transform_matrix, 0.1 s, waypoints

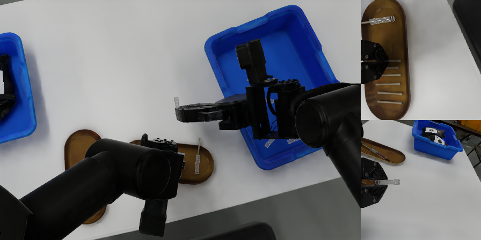R 439 -58 108, 30 70 -65, 22 -71 -67, 8. L 367 -2 18, 17 -7 -98, 41 91 0, 2. Camera 255 -4 1021, 18 -5 -98, -25 -97 0
right matrix: 0.929 0.218 0.298 0.439 -0.059 -0.708 0.703 -0.058 0.365 -0.671 -0.645 0.108; gripper: 0.008
left matrix: -0.896 0.409 0.174 0.367 0.402 0.913 -0.075 -0.002 -0.190 0.003 -0.982 0.018; gripper: 0.002

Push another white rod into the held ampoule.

right matrix: 0.928 0.221 0.300 0.438 -0.058 -0.710 0.702 -0.058 0.367 -0.669 -0.646 0.107; gripper: 0.000
left matrix: -0.895 0.411 0.173 0.379 0.405 0.911 -0.071 0.005 -0.187 0.006 -0.982 0.048; gripper: 0.000
